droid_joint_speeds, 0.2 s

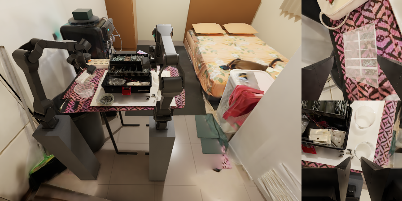R joints 5 67 75 -80 -1 -6, 222 -287 189, 29 5 -96, 19 -98 1, 19. L joints -19 105 79 -46 -21 5, 404 237 69, 40 25 -88, -27 -89 -37, 86. Camera -462 -249 628, 71 0 -70, 1 -100 0

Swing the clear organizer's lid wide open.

[0.09, -0.04, -0.13, -0.06, 0.05, 0.02, 0.77, 0.10, -0.04, 0.12, -0.13, 0.03, 0.11, 0.00]
